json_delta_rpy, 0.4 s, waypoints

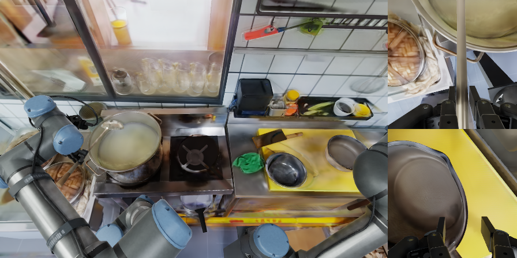R 368 -977 140, 19 23 -95, -62 -72 -30, 45. L 280 452 333, -8 6 -99, -27 -96 -3, 19. Camera -88 -2 1091, 57 -2 -82, -1 -100 1

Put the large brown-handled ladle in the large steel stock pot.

{"right": {"position": {"x": 0.0, "y": 0.0, "z": 0.2}}, "left": {"position": {"x": 64.1, "y": -57.6, "z": -91.3}, "rotation": {"roll": 1.3, "pitch": 11.5, "yaw": -15.2}, "grip": 0.00}}
